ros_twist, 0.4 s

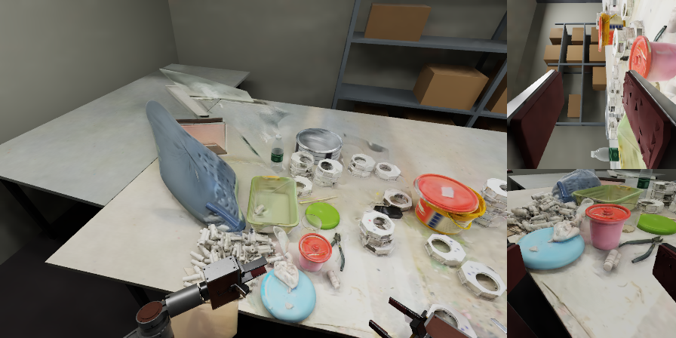R 315 -345 157, 77 58 -25, 60 -80 1, 84. L 420 -27 202, 43 -90 -1, -1 1 -100, 36. Base. Camera 57 -1 838, 78 0 -62, 1 -100 1

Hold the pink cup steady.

right_twist: {linear: {x: 0.000, y: 0.000, z: 0.000}, angular: {x: 0.00, y: 0.00, z: 0.00}}
right_gripper: {position: 0.084}
left_twist: {linear: {x: 0.000, y: 0.000, z: 0.000}, angular: {x: 0.00, y: 0.00, z: 0.00}}
left_gripper: {position: 0.035}
cmd_vel: {linear: {x: 0.051, y: -0.001}, angular: {z: 0.032}}
